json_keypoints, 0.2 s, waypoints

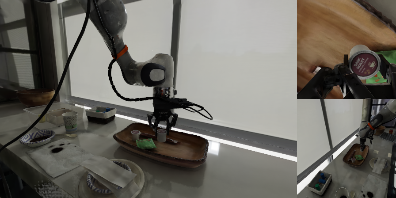R 572 -216 112, 0 -3 -100, -64 77 -2, 50. Camera 1 -468 407, 85 49 -21, 50 -86 3
{"arm": {"points": [571.5, -213.1, 231.8, 594.5, -243.4, 112.6, 549.4, -189.3, 111.0]}}

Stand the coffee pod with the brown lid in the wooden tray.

{"arm": {"points": [587.1, -230.8, 201.7, 596.7, -242.6, 81.6, 576.4, -219.4, 81.7]}}
